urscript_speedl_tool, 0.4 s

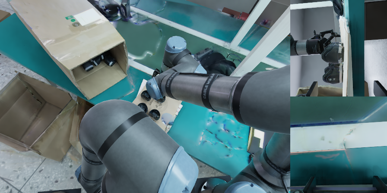R 133 754 464, 0 100 0, 85 0 -53, 88. L 8 755 189, 31 -6 95, -4 100 7, 87. Camera 768, 3 88 47, 100 -4 0

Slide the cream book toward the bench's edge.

speedl(in_tool([-0.010, 0.001, 0.001, 0.00, 0.00, 0.00]), a=5) # right
rq_move(0) # right
speedl(in_tool([-0.003, 0.003, 0.008, 0.01, -0.02, -0.04]), a=5) # left
rq_move(108) # left
